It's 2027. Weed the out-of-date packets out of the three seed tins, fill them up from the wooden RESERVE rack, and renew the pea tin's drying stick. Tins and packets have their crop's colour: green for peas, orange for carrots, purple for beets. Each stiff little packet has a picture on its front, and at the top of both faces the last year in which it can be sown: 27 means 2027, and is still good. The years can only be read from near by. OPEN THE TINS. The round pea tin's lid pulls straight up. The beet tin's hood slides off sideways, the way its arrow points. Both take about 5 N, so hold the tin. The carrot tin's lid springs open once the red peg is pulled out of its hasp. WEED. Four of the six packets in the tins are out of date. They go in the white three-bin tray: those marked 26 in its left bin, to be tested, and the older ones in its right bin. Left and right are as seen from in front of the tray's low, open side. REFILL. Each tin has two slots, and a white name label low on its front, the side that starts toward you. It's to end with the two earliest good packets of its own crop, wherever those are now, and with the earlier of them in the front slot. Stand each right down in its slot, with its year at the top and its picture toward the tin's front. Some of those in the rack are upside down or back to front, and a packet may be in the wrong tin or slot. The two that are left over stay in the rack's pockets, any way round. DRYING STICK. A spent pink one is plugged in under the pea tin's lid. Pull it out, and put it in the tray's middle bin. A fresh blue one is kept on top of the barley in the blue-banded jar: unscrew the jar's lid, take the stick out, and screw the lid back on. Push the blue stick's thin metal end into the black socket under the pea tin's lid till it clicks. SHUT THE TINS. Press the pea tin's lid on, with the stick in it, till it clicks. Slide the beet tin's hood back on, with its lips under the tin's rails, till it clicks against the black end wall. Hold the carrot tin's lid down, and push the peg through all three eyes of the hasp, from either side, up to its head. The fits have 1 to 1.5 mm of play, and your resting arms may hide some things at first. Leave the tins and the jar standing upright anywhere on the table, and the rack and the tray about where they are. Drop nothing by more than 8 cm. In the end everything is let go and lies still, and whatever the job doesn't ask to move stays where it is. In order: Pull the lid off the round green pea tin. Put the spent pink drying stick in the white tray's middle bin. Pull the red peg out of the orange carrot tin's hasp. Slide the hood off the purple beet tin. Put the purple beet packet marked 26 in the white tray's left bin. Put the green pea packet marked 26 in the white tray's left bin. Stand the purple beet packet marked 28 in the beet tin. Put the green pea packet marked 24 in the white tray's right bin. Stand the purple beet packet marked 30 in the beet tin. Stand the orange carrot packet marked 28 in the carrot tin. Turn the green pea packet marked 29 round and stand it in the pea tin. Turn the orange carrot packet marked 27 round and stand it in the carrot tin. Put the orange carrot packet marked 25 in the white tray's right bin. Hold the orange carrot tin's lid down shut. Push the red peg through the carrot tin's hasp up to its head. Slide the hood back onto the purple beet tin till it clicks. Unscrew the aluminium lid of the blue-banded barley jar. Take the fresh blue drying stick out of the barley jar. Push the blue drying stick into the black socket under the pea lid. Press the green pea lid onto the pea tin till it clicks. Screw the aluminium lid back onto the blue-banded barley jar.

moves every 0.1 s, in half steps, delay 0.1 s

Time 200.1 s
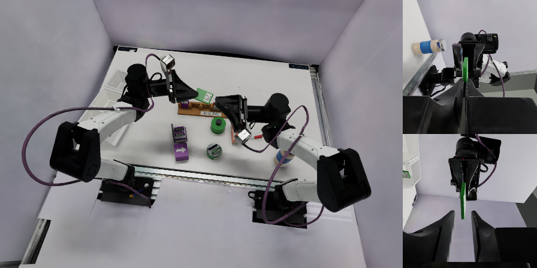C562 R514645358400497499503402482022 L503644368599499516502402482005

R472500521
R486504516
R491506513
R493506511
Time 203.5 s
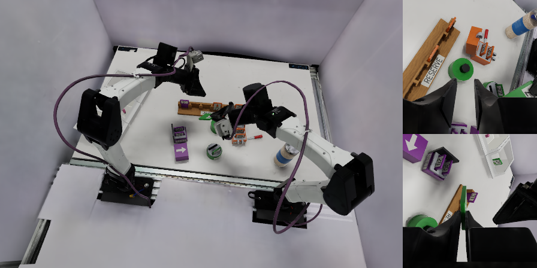C562 R514669355418557507459434563006 L514673391586550506525468409025

R552606440427524399496 L561606548570576567500
R546586443440518410496 L558586538548564549500
R539568450451512421496 L555574528532552537500
R535562454463506436496 L529570511517532524500
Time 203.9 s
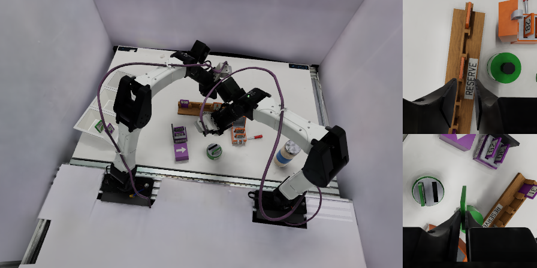C562 R515683350448585491446476581006 L527688399570571498497499400025

R530558459468502449496 L512566501508520515500
R529560467478500464496 L497542492503510508500
R525558475487500477496 L497524492500506504500
R520536484495500487496 L501518492
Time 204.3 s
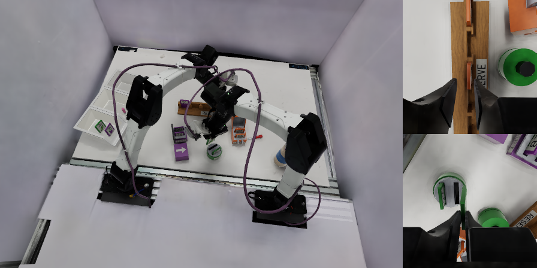C562 R516693347465592481444496583006 L527695400566575496490503401025

R517522486495500490496 L503512494
R509508491497498494496 L503510494
R507504493 L503510494
R509504491 L503510494
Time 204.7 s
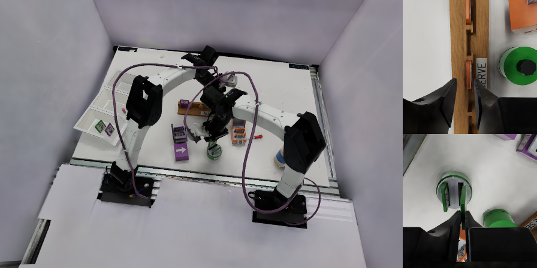C562 R517695346467592480445498583006 L527695401565576496489504401025

R509504491 L503510494
R509504491 L503508494
R507504491 L503504494
R507504491 L502500496
